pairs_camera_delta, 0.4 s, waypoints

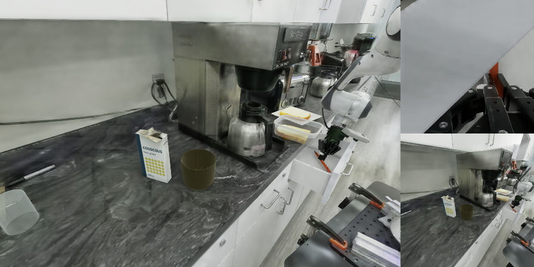R 617 124 976, -37 90 23, -91 -29 -30, 10. Camera 438, -1 -88 -48

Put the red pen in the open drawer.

position x=-2 y=-2 z=-2 rotation rx=-0.3 ry=+0.2 rz=+0.1 grip=-10
